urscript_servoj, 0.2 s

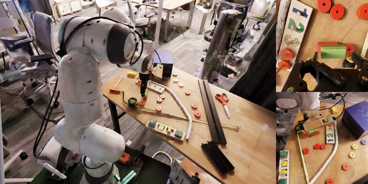R joints 6 11 -1 -131 1 141 -104, 520 53 55, -2 0 -100, -95 -31 2, 81. Camera -183 -295 781, 64 36 -68, 48 -88 -1
servoj([0.1128, 0.1891, -0.0138, -2.2947, 0.0201, 2.4562, -1.8081])
rq_move(3)

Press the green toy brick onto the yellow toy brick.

servoj([0.1110, 0.2080, -0.0143, -2.3074, 0.0174, 2.5108, -1.8182])
rq_move(5)
